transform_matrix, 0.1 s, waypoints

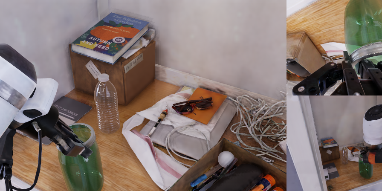R 512 80 159, 44 -37 -82, 53 84 -10, 14. Camera 102 -284 666, 73 39 -57, 47 -88 0
matrix: -0.721 0.535 0.440 0.512 0.395 0.840 -0.373 0.080 -0.569 -0.095 -0.817 0.159; gripper: 0.014

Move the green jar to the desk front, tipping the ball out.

matrix: -0.694 0.538 0.478 0.529 0.413 0.841 -0.349 0.088 -0.590 -0.045 -0.806 0.152; gripper: 0.000
